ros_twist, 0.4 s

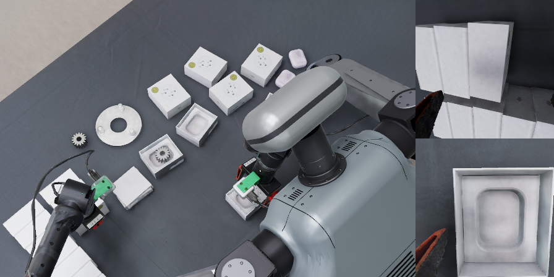R 194 -6 50, 1 32 -95, 100 -3 0, 91. L 419 374 145, 25 1 -97, -97 -6 -25, 91. Camera -81 399 1390, 32 -28 -90, -66 -75 0

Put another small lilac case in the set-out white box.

right_twist: {linear: {x: 0.000, y: 0.000, z: 0.054}, angular: {x: 0.00, y: 0.00, z: 0.00}}
right_gripper: {position: 0.089}
left_twist: {linear: {x: 0.000, y: 0.000, z: 0.000}, angular: {x: 0.00, y: 0.00, z: 0.00}}
left_gripper: {position: 0.091}
